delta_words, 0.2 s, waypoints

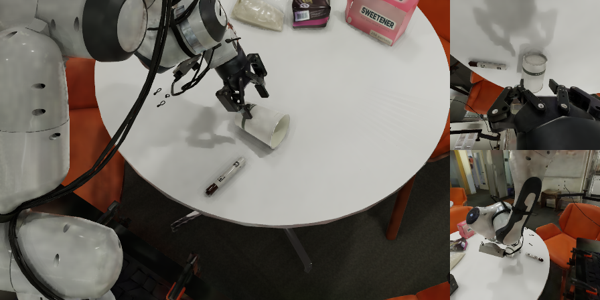R 72 1078 757, 47 82 -33, 55 2 83, 68. Camera 1162, 0 86 51, 100 0 0

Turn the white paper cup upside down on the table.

R down 14 tipaway 1 open 1
